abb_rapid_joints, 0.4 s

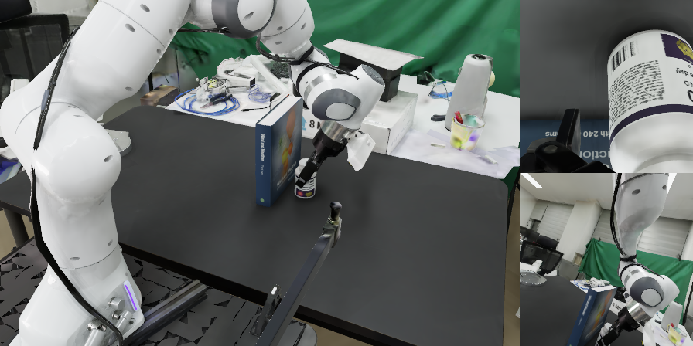R joints -24 46 2 -96 28 128 -133, 605 -156 49, -1 42 -91, -100 -1 1, 85. Camera -397 -517 717, 76 38 -52, 44 -90 0
MoveAbsJ [-23.7,46.1,2.5,-96.0,27.8,127.7,-133.0], vmax, fine, tool0;
g_MoveTo 84.5;

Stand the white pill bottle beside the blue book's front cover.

MoveAbsJ [-23.7,45.6,2.6,-96.6,27.9,127.8,-133.1], vmax, fine, tool0;
